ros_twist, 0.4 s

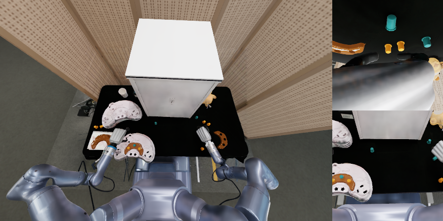R 379 -354 89, 41 -50 -77, 78 63 0, 35, tips 5 99 113, -7 129 139, -14 88 86, -30 82 72, -47 87 67. L 328 267 112, 7 -24 -97, 100 -4 8, 64, tips -14 97 127, -7 147 141, 8 84 88, 24 83 75, 41 91 65. Camera 222 -24 901, 37 -1 -93, 0 -100 2

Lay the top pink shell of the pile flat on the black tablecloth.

right_twist: {linear: {x: 0.000, y: 0.000, z: 0.000}, angular: {x: 0.00, y: 0.00, z: 0.00}}
right_gripper: {position: 0.034}
right_thumb: {thumb_x: 0.000, thumb_y: 0.000, thumb_z: 0.000}
right_index: {index_x: 0.000, index_y: 0.000, index_z: 0.000}
right_middle: {middle_x: 0.000, middle_y: 0.000, middle_z: 0.000}
right_ring: {ring_x: 0.000, ring_y: 0.000, ring_z: 0.000}
right_little: {little_x: 0.000, little_y: 0.000, little_z: 0.000}
left_twist: {linear: {x: 0.103, y: 0.045, z: 0.021}, angular: {x: 0.03, y: 0.09, z: 0.06}}
left_gripper: {position: 0.070}
left_thumb: {thumb_x: 0.000, thumb_y: 0.000, thumb_z: 0.000}
left_index: {index_x: 0.000, index_y: 0.000, index_z: 0.000}
left_middle: {middle_x: 0.000, middle_y: 0.000, middle_z: 0.000}
left_ring: {ring_x: 0.000, ring_y: 0.000, ring_z: 0.000}
left_little: {little_x: 0.000, little_y: 0.000, little_z: 0.000}
